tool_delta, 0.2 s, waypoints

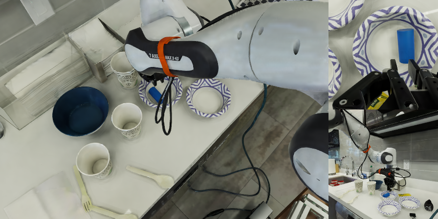R -24 686 465, -3 100 -4, -85 -4 -52, 20. Camera 759, 0 89 46, 100 0 0

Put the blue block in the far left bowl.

R519507506489500488526
